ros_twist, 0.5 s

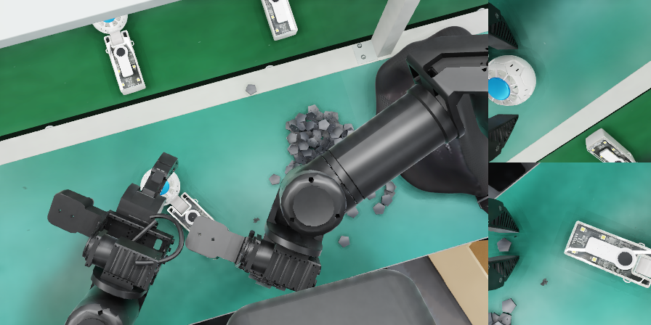R 166 -10 16, 0 0 -100, 81 -58 0, 31. L 328 136 31, 39 -22 -89, 69 -58 44, 83. Camera 157 40 1043, 17 -4 -98, -25 -97 0

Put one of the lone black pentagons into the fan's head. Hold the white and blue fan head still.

right_twist: {linear: {x: -0.001, y: 0.001, z: -0.010}, angular: {x: 0.00, y: 0.00, z: 0.00}}
right_gripper: {position: 0.030}
left_twist: {linear: {x: 0.001, y: -0.001, z: 0.002}, angular: {x: -0.01, y: 0.00, z: 0.00}}
left_gripper: {position: 0.078}
